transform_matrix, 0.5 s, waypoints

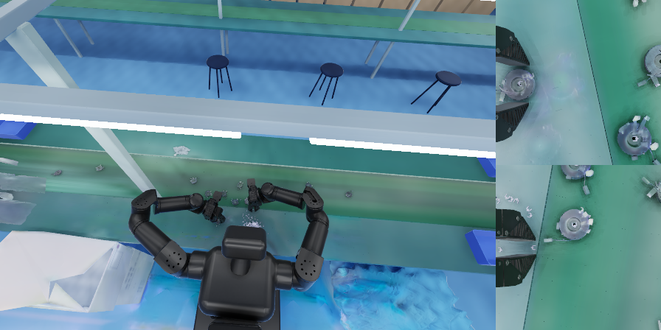R 403 -44 23, 0 0 -100, 20 -98 0, 18. L 316 181 16, 0 0 -100, -22 -98 0, 49. Camera -81 -11 1339, 53 2 -85, 8 -100 3
right matrix: 0.979 0.202 0.003 0.403 0.202 -0.979 0.002 -0.044 0.003 -0.002 -1.000 0.023; gripper: 0.018
left matrix: 0.975 -0.221 0.004 0.316 -0.221 -0.975 -0.002 0.181 0.004 0.002 -1.000 0.016; gripper: 0.049

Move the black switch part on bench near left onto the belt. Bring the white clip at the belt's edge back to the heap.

right matrix: 0.979 0.202 0.001 0.410 0.202 -0.979 0.002 -0.043 0.002 -0.002 -1.000 0.012; gripper: 0.015
left matrix: 0.976 -0.219 0.006 0.316 -0.219 -0.976 -0.002 0.180 0.006 0.001 -1.000 0.015; gripper: 0.039
